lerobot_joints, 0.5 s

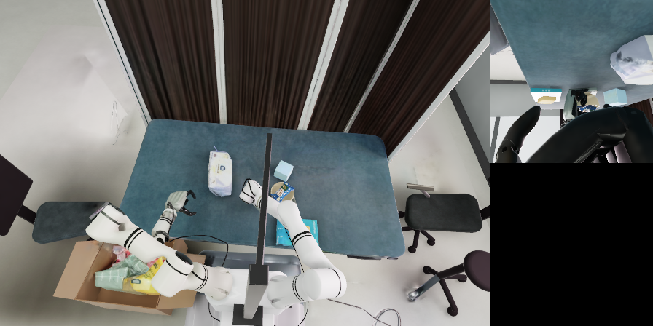R joints 98 -116 48 -27 69 74 43, 493 -73 61, 91 -40 -12, -31 -43 -85, 101, tips -37 70 136, -50 155 140, -42 81 86, -56 78 70, -70 82 52. L joints -38 -57 10 -123 55 69 5, 345 268 150, 15 -76 -63, 99 17 3, 68, tips 16 81 130, 35 138 146, 30 83 81, 46 89 70, 65 85 63. Camera -173 17 1376, 53 3 -85, 8 -100 2
{"right_j1.pos": 98.3, "right_j2.pos": -116.2, "right_j3.pos": 48.2, "right_j4.pos": -27.3, "right_j5.pos": 69.1, "right_j6.pos": 73.6, "right_j7.pos": 43.2, "right_grip.pos": 100, "right_thumb_x.pos": -36.8, "right_thumb_y.pos": 69.9, "right_thumb_z.pos": 135.5, "right_index_x.pos": -49.7, "right_index_y.pos": 155.1, "right_index_z.pos": 139.7, "right_middle_x.pos": -42.3, "right_middle_y.pos": 80.5, "right_middle_z.pos": 85.7, "right_ring_x.pos": -55.7, "right_ring_y.pos": 77.8, "right_ring_z.pos": 70.0, "right_little_x.pos": -69.5, "right_little_y.pos": 82.2, "right_little_z.pos": 52.0, "left_j1.pos": -37.6, "left_j2.pos": -57.5, "left_j3.pos": 9.9, "left_j4.pos": -122.5, "left_j5.pos": 54.6, "left_j6.pos": 69.4, "left_j7.pos": 5.1, "left_grip.pos": 69, "left_thumb_x.pos": 16.3, "left_thumb_y.pos": 81.3, "left_thumb_z.pos": 130.4, "left_index_x.pos": 34.7, "left_index_y.pos": 137.7, "left_index_z.pos": 146.5, "left_middle_x.pos": 29.6, "left_middle_y.pos": 83.1, "left_middle_z.pos": 81.2, "left_ring_x.pos": 45.7, "left_ring_y.pos": 88.6, "left_ring_z.pos": 69.8, "left_little_x.pos": 64.9, "left_little_y.pos": 85.0, "left_little_z.pos": 63.2}

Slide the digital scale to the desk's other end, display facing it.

{"right_j1.pos": 92.0, "right_j2.pos": -113.0, "right_j3.pos": 47.8, "right_j4.pos": -25.9, "right_j5.pos": 69.4, "right_j6.pos": 73.4, "right_j7.pos": 41.9, "right_grip.pos": 99, "right_thumb_x.pos": -36.9, "right_thumb_y.pos": 69.8, "right_thumb_z.pos": 135.6, "right_index_x.pos": -49.7, "right_index_y.pos": 155.1, "right_index_z.pos": 139.7, "right_middle_x.pos": -42.3, "right_middle_y.pos": 80.5, "right_middle_z.pos": 85.7, "right_ring_x.pos": -55.7, "right_ring_y.pos": 77.8, "right_ring_z.pos": 70.0, "right_little_x.pos": -69.5, "right_little_y.pos": 82.2, "right_little_z.pos": 52.0, "left_j1.pos": -37.6, "left_j2.pos": -57.5, "left_j3.pos": 9.9, "left_j4.pos": -122.5, "left_j5.pos": 54.6, "left_j6.pos": 69.4, "left_j7.pos": 5.1, "left_grip.pos": 66, "left_thumb_x.pos": 16.3, "left_thumb_y.pos": 81.1, "left_thumb_z.pos": 130.6, "left_index_x.pos": 34.7, "left_index_y.pos": 138.0, "left_index_z.pos": 146.5, "left_middle_x.pos": 29.6, "left_middle_y.pos": 83.1, "left_middle_z.pos": 81.2, "left_ring_x.pos": 45.7, "left_ring_y.pos": 88.6, "left_ring_z.pos": 69.8, "left_little_x.pos": 64.9, "left_little_y.pos": 85.0, "left_little_z.pos": 63.2}
